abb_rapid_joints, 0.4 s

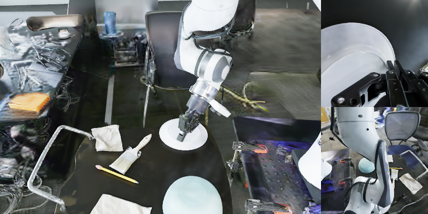R joints -7 46 -35 -131 91 116 -80, 387 -212 29, 41 50 -76, 46 60 65, 7. Camera 406 464 633, 7 -82 -57, -100 -8 0
MoveAbsJ [-7.2,46.2,-34.6,-130.6,91.1,115.7,-80.2], vmax, fine, tool0;
g_MoveTo 7.3;

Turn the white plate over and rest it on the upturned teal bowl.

MoveAbsJ [-5.1,44.0,-36.6,-131.1,88.0,115.9,-77.6], vmax, fine, tool0;
g_MoveTo 7.8;
